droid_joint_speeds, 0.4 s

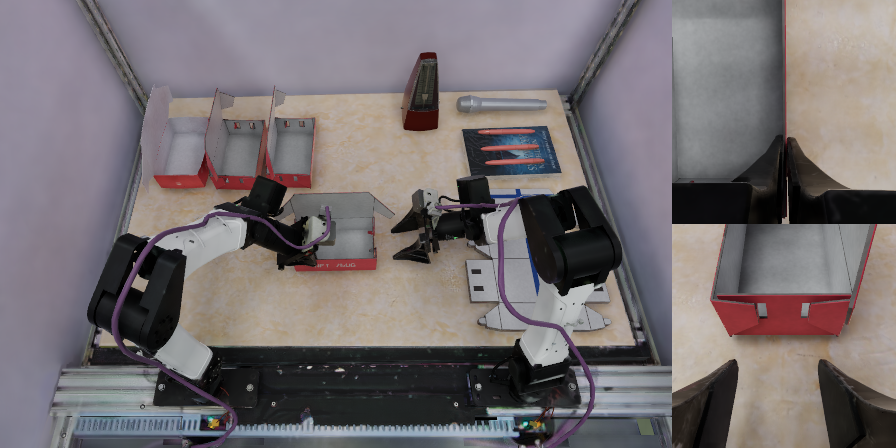R joints 13 109 44 14 -72 -49, 302 -81 46, -2 97 -24, 100 1 -3, 59. L joints -23 90 48 -25 41 58, 253 101 60, 0 -72 -70, -100 0 1, 2. Camera -165 19 969, 49 3 -87, 0 -100 -4

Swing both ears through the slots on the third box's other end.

[-0.11, -0.81, -0.08, -0.60, 0.43, 0.23, 0.34, -0.04, -0.11, 0.22, -0.18, -0.08, -0.23, 1.00]
